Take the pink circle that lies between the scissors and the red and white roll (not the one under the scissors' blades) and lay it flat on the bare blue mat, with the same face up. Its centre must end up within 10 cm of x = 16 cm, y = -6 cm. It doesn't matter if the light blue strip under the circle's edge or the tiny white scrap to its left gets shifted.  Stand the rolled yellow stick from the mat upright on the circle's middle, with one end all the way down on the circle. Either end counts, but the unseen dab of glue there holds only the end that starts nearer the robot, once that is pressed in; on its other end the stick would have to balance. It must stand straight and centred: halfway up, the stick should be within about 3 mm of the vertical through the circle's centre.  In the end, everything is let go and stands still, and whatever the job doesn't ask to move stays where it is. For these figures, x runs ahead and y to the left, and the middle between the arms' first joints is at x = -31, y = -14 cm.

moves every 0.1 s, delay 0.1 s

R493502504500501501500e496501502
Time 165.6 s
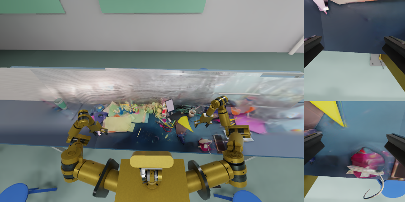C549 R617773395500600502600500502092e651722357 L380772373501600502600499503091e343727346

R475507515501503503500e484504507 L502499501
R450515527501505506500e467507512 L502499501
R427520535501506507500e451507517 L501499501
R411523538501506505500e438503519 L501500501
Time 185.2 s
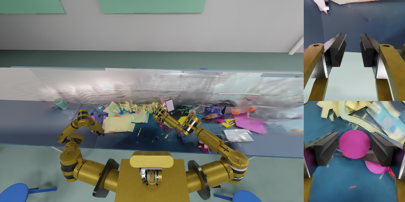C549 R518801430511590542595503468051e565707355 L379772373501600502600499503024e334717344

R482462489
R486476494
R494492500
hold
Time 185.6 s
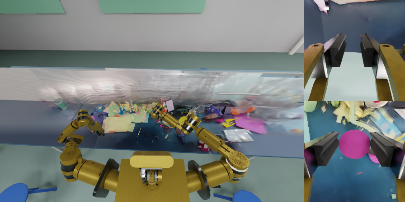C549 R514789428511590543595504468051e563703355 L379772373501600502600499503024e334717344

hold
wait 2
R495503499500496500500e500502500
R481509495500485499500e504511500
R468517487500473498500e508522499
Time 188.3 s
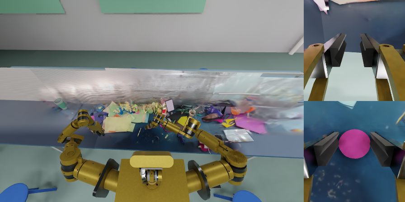C549 R491803413485590541594500534051e570718354 L379772373501600502600499503024e334717344

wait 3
R500500500500500500514
R500499500500500500513
R500497500500500500509
R500496500
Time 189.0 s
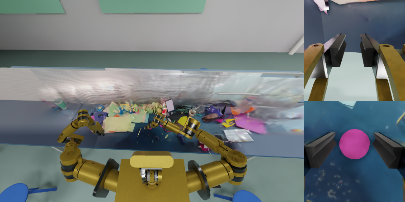C549 R491803413485590541594500534061e571718355 L379772373501600502600499503024e334717344

R507487496500494500500
R513478492501488501500
R521472493502487501500
R526471492501487500500
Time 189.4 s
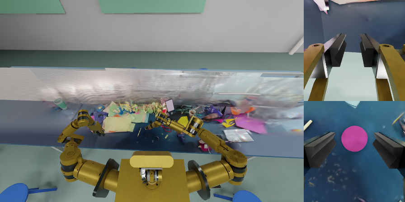C549 R493797409479590539589501545062e579719359 L379772373501600502600499503024e334717344

R528471491501487500500
R531470490502487501500
R533469489502487501500
R535470488502487500500
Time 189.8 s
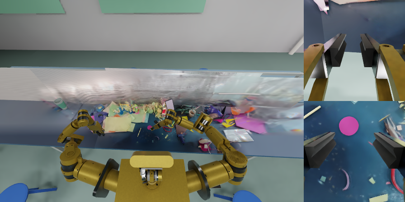C549 R504784402471589534577501563062e597718366 L379772373501600502600499503024e334717344

R534470487502487500500
R535469486502487500500
R522482495501494500500
R507495502
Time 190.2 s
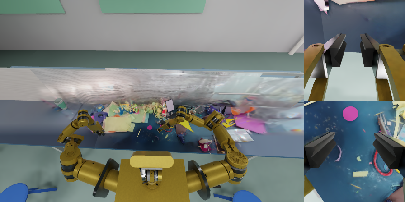C549 R518773395464589530564500577062e613713369 L379772373501600502600499503024e334717344

hold
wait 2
L505501502e503501502
L518505507498501498500e511503509
L535509513496503495500e521505517
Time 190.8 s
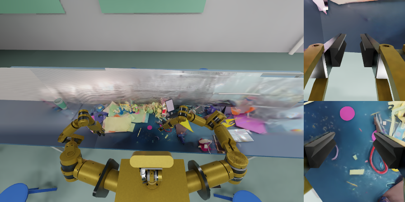C549 R519772396465589530564499577062e615712370 L381773374502600501600498502024e336718345

L551513518495505494500e533506524
L564516521494506495500e544506530
L574518523494507495500e554504532
L579519523495508496500e561501531
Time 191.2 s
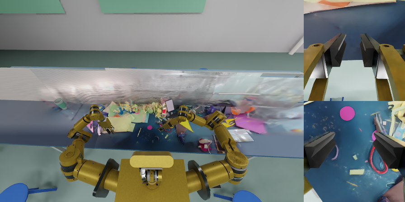C549 R519772396465589530564499577062e615712370 L403779382509599493599490496024e351720355

L581519522497508499500e567497528
L581518520499509501500e572493524
L576517519501509502500e572490517
L570514517503509503500e571488511
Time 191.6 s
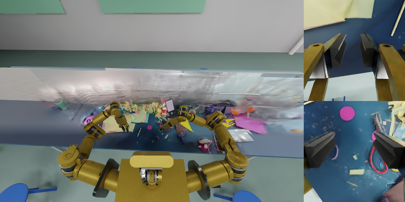C549 R519772396465589530564499577062e615712370 L436787393509599489598489485024e377718366

L561511516505508504500e565486505
L551508514506507505500e558486500
L541504512506506504500e549487497
L530501509505505503500e535490496
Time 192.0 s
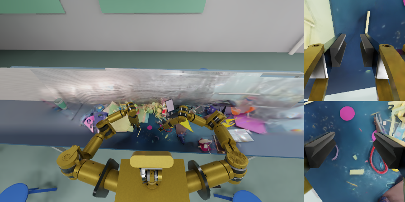C549 R519772396465589530564499577062e615712370 L459792400502600495597496474024e402713368

L518500505503503502500e522493497
L507499502e509497499
hold
hold
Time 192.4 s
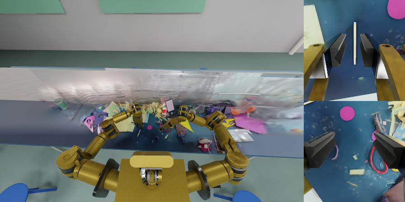C549 R519772396465589530564499577062e615712370 L465793402500600499596500471024e411711367

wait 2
L501510499e501505498
L502527499e503513495
L502531498e503515494
L500517497e502508496
